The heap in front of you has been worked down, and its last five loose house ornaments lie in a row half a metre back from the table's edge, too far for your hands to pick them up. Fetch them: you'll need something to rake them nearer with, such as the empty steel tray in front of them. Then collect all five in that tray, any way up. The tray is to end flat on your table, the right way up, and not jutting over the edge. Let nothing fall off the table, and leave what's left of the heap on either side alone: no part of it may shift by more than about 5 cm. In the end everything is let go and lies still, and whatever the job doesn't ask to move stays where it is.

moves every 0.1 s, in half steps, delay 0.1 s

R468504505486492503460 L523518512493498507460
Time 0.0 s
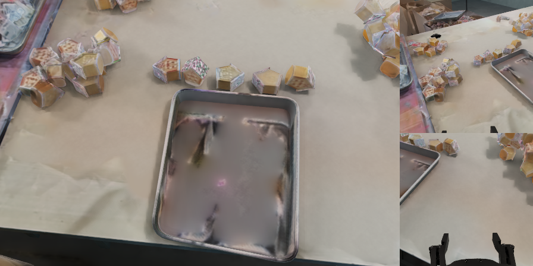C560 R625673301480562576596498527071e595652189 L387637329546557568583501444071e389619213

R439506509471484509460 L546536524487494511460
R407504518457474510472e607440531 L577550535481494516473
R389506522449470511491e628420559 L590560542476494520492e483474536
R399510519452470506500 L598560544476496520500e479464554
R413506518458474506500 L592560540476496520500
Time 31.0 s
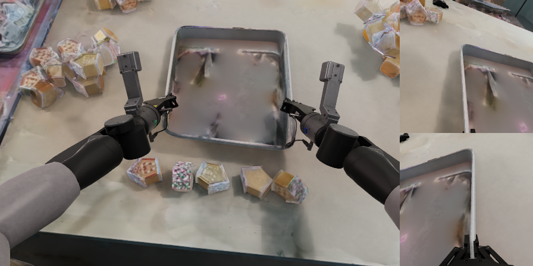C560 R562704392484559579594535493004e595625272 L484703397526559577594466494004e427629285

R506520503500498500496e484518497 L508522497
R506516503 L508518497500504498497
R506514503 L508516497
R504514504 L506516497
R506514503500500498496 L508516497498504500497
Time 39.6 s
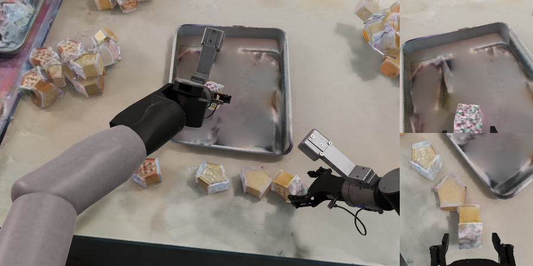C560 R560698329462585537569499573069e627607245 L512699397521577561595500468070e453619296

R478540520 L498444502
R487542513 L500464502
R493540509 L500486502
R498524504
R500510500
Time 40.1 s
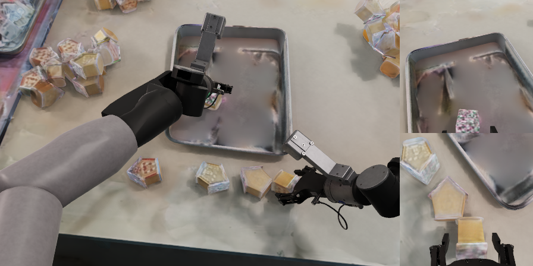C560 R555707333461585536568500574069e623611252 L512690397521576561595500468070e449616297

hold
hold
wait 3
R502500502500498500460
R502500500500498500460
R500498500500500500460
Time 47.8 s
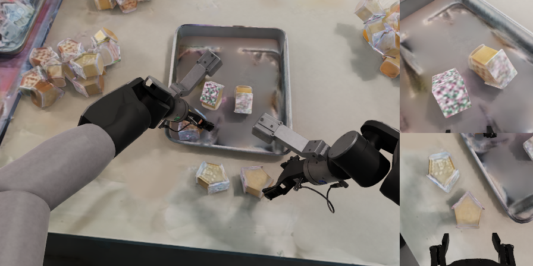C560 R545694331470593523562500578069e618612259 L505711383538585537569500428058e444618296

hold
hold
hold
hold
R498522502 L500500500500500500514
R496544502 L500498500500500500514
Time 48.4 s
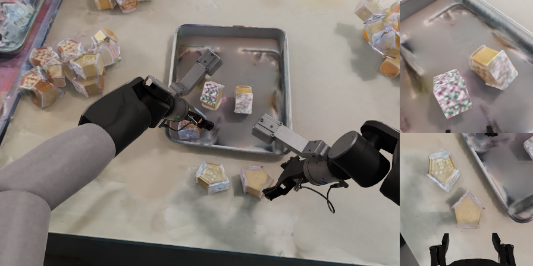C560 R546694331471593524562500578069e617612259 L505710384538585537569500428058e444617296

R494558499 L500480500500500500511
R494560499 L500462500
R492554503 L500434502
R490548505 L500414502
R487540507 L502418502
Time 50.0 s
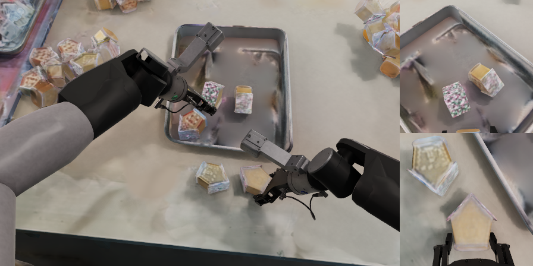C560 R542713333471593524562500579059e611619263 L505691384538585537569500428070e436608297

hold
hold
hold
R500466500500506500490 L491500485498514504500
R500434500500514500490 L481498470499528508500
R498416528502532502490 L466496459499542512500
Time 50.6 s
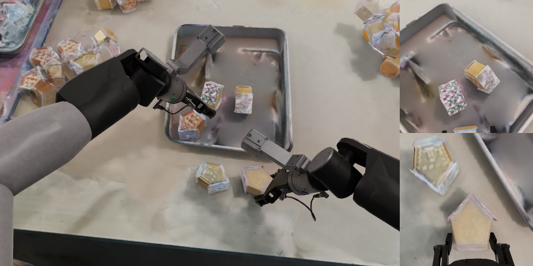C560 R543709332472593524565500576059e611620262 L505691381539586533564501423070e434606297

R498420548502546502490 L459496449497550516500
R493454563502554502490 L453498446498554518500
R486484569500556502490 L455496446499554516500
R488502569498556502490e433534536 L453496446500554518500
R488500573500558504490e431516542 L455496444498554518500
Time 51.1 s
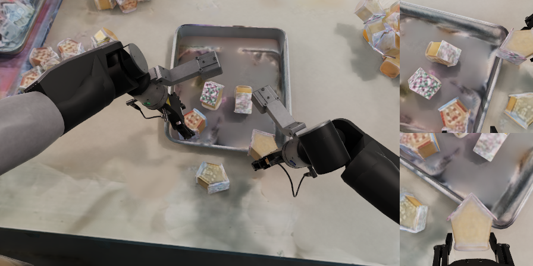C560 R543697347486593535592499539059e604627264 L495691367538591513521505402070e428597296

R495500575500558500490 L457496444497554516500
R494504573500556500490 L455498444497554516500
R490538549500544502490 L455498446498554518500
R492570527500534502490 L457498446500554518500
R497572506498518500490 L466496457499542512500
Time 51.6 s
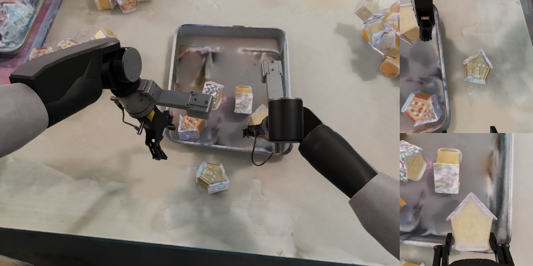C560 R542701363503592538600500493059e587631273 L483690352525597495470503405070e426589295

R496558496498506500490 L473498464497532510500
R500528498 L484498483499518506500
R502510498 L495500494
hold
hold
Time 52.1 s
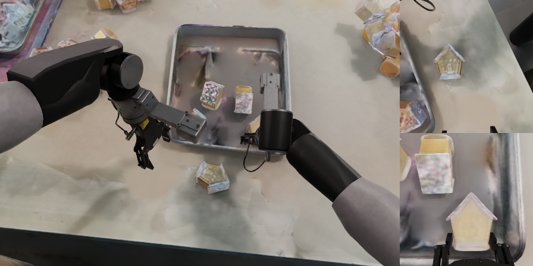C560 R542711363505593537599500487059e582633273 L479690346519598489452499412070e425586295

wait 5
R500500500500500500514
R500500500500500500512
R500476500500500500510
R500454498
R510422501
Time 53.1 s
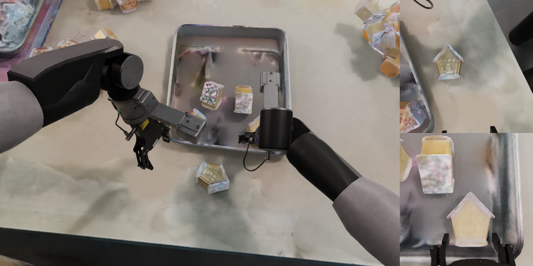C560 R542708363505593537599500487069e583633273 L479690346518598489452499412070e426586295

R522402500
R562416499 L528504498
R592440494 L558508493
R598468491 L591512488
R578476493 L607516489
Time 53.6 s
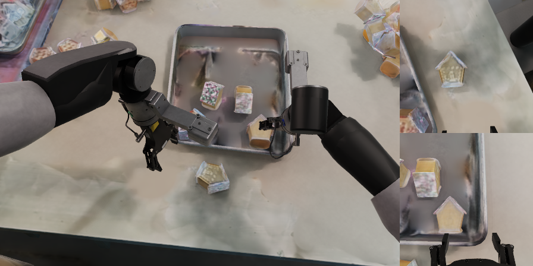C560 R555691362505593537599500487069e594629271 L486691345518598489452499412070e430587296

R538488495 L595514490
R514496499 L576512491
L538506497
Re506488503 L514502499
Re506488503
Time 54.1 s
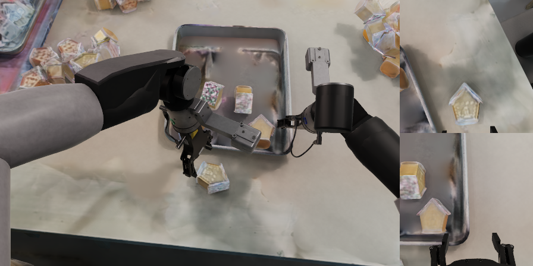C560 R562689361505593537599500487069e599627268 L504694343518598489451499413070e441590300

R504498500
hold
hold
hold
hold
hold
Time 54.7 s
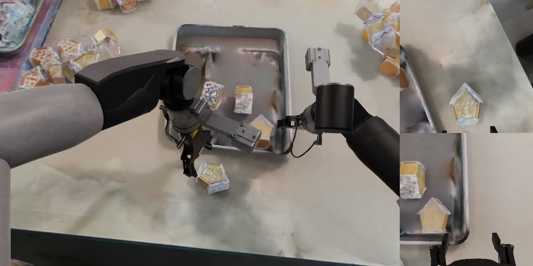C560 R562688361505593537599500487069e600626268 L504694343518598489451499413070e441590300

hold
L498526502
L494554505500502500500
L496568498
L500568496
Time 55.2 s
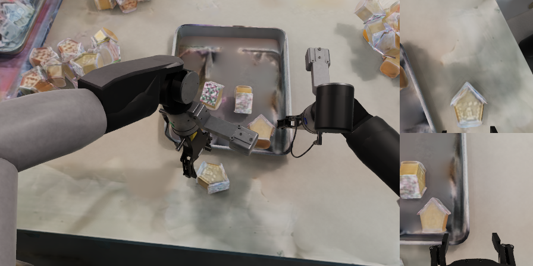C560 R562688361505593537599500487069e600626268 L503700344519598489452500413070e442594300

L509556491
L515548487
L511528489
L503512494
hold
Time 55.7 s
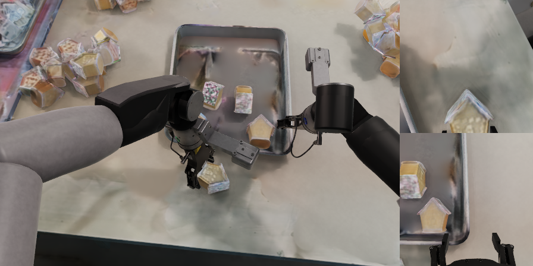C560 R562688361505593537599500487069e600626268 L505711343519598489451499413070e447601300

hold
hold
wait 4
L500500500500502500460
L500498500500502500460
L498498500500500500460
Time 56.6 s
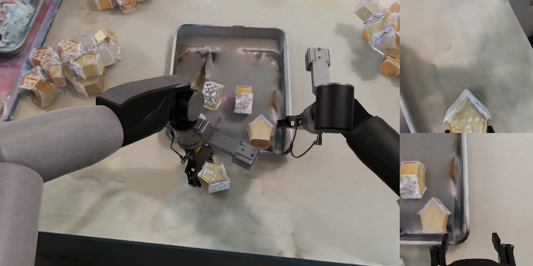C560 R562688361505593537599500487069e600626268 L505711343518598489451499413060e447601300

L498500500500500500460
L498500500500500500460
hold
L500464500500488500490
L500428502502474498490
L511416515503458494490
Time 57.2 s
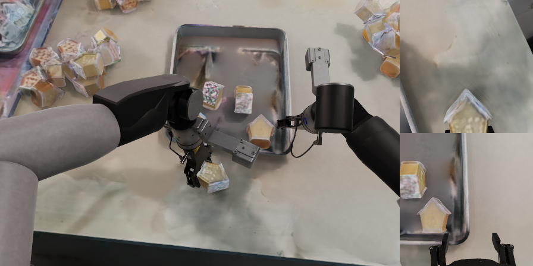C560 R562688361505593537599500487069e600626268 L505707342518598490457499410060e445599300

L516424521501444494490
L522456524501440494490
L527482530503440494490
L526496526501440494490
L526498526499440492490
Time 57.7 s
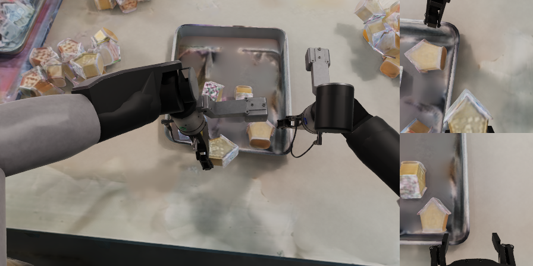C560 R562688361505593537599500487069e600626268 L509695349524597504508502400060e438595299

L527498528499440492490
L527500528499440492490
L529500528501440492490
L530500525499440492490
L530500525499438492490
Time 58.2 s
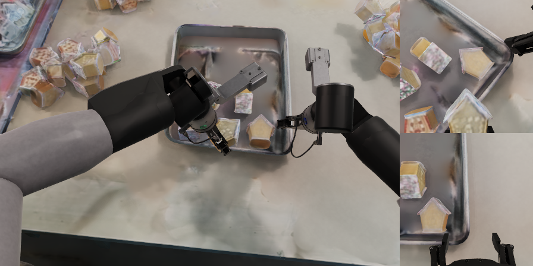C560 R562688361505593537599500487069e600626268 L515694358522595520561502421060e439608298

L531500527499438492490e544532498
L530506525499440492490e550518502
L521508532502442496490
L516542517499448494490
L511572507500454496490
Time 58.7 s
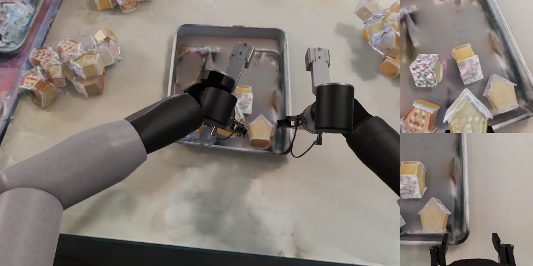C560 R562688361505593537599500487069e600626268 L520696366514594531594498465060e450617296

L504574498498472498490
L505558493498488498490
L500530498
L500512496
hold
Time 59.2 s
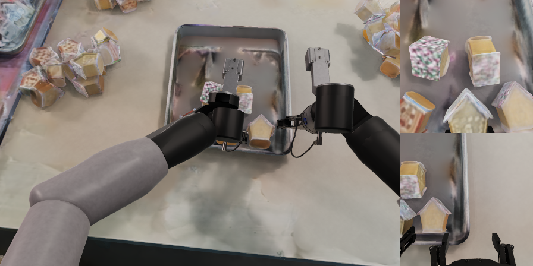C560 R562688361505593537599500487069e600626268 L521708367510594532598496482060e458624294

hold
L502500500500500500514
L502500500500500500512
L500474500500498500510
L500446500
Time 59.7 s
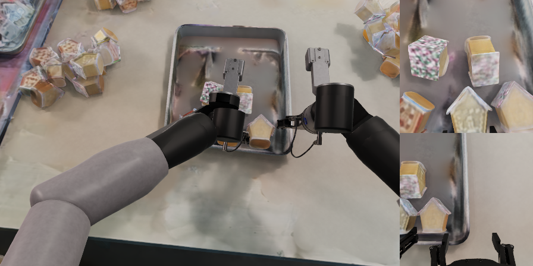C560 R562688361505593537599500487069e600626268 L521708366509594532598496482069e457623294

L482414496
L461398487
L421414475
L398438463
L403460464
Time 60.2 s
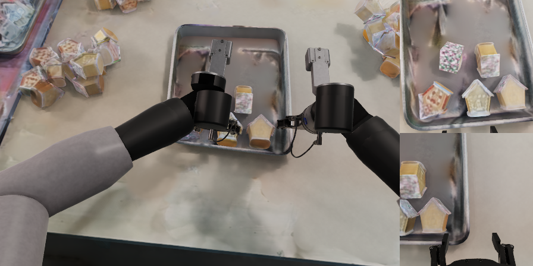C560 R562688361505593537599500487069e600626268 L510689362509594532598496483070e442619294

L423470471e414476477
L462482483e453480490
L486492497
hold
hold
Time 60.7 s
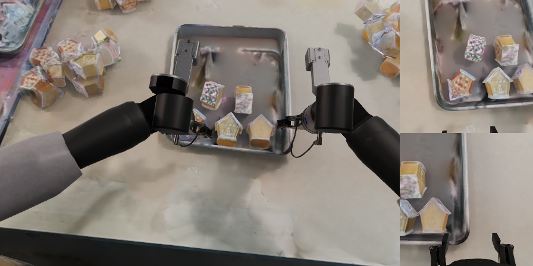C560 R562688361505593537599500487069e600626268 L497684357509594533599496483070e426616291

hold
hold
hold
hold
hold
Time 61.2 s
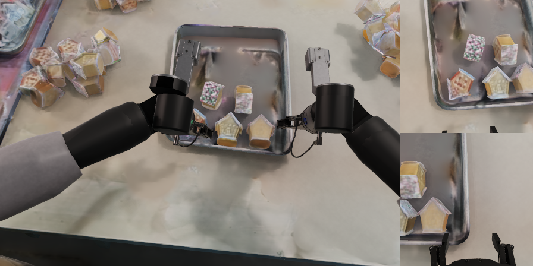C560 R562688361505593537599500487069e600626268 L498684357509594533598496483070e426616291

hold
hold
hold
hold
hold
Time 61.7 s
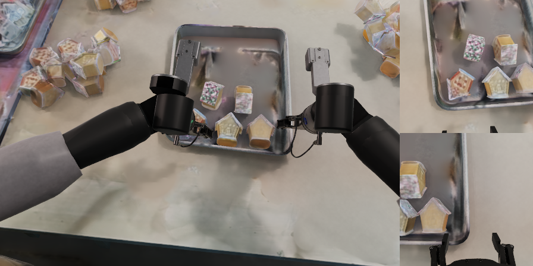C560 R562688361505593537599500487069e600626268 L498684357509594533598496483070e426616291

hold
hold
hold
hold
hold
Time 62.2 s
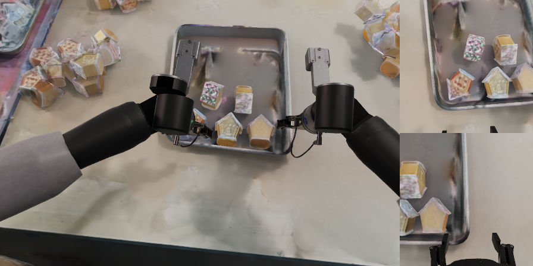C560 R562688361505593537599500487069e600626268 L498684357509594533598496483070e426616291

done
